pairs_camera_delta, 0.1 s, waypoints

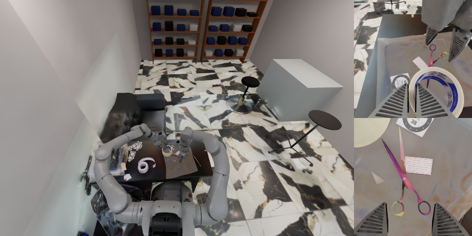R 60 377 1297, -3 68 73, 65 -54 53, 84. L -90 265 1294, 55 54 64, 8 73 -68, 13. Camera 1244, 3 -68 -73

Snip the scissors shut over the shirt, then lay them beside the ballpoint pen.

R: position x=+0 y=+1 z=+1 rotation rx=-0.1 ry=-0.2 rz=+0.5 grip=-1 | L: position x=+30 y=+1 z=+1 rotation rx=+0.1 ry=-0.8 rz=-1.1 grip=-13
